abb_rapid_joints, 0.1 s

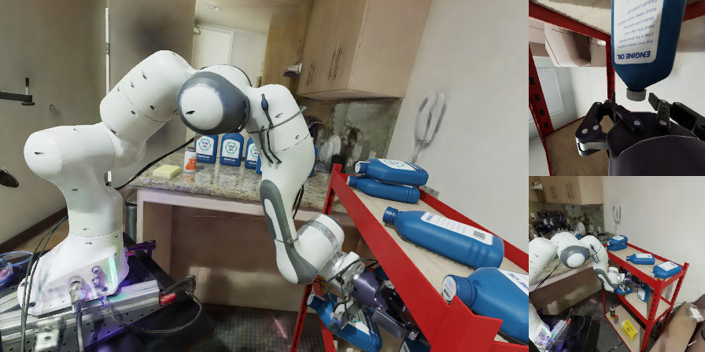R joints -66 47 18 -105 -139 109 150, 378 -689 -43, -5 -100 -7, 100 -5 0, 73. Camera -196 -661 342, 75 61 -27, 66 -74 15
MoveAbsJ [-66.4,47.0,18.0,-104.7,-139.0,108.9,149.5], vmax, fine, tool0;
g_MoveTo 73.2;

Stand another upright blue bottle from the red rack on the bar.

MoveAbsJ [-66.9,47.6,18.0,-104.0,-141.1,110.4,149.4], vmax, fine, tool0;
g_MoveTo 69.5;
